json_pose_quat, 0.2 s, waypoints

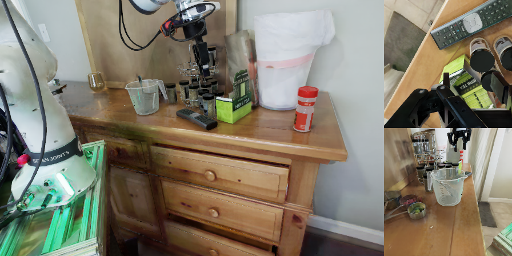R 477 89 176, 11 -16 -98, 18 97 -14, 56. Camera 214 -599 346, 25 86 -45, 94 -32 -9
{"arm": {"position": [0.477, 0.089, 0.176], "rotation": [0.061, 0.084, 0.992, -0.075], "gripper": 0.056}}

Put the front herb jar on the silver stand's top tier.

{"arm": {"position": [0.485, 0.097, 0.165], "rotation": [0.049, -0.029, 0.997, -0.051], "gripper": 0.057}}
